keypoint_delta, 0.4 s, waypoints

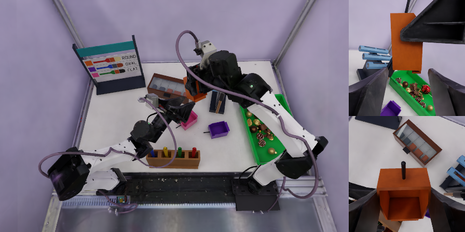R 61 591 471, -49 50 71, 85 11 52, 66. L 26 636 416, 59 -35 73, 53 -51 -68, 64. Camera 973, -2 88 48, 100 3 0

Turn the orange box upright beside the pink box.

R496507501533514510461503472 L450516492506533522477526513
